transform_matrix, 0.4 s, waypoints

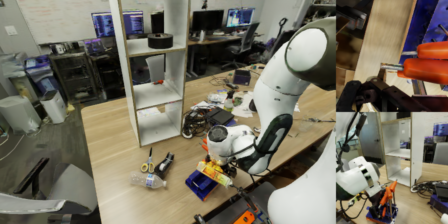R 346 -86 105, 4 -31 -95, 92 39 -8, 78. Camera 28 368 832, 73 -36 -59, -44 -90 0
matrix: -0.392 0.919 0.043 0.346 0.871 0.385 -0.306 -0.086 -0.298 -0.083 -0.951 0.105; gripper: 0.078

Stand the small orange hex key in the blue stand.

matrix: -0.394 0.918 0.051 0.343 0.868 0.390 -0.307 -0.070 -0.302 -0.076 -0.950 0.214; gripper: 0.079
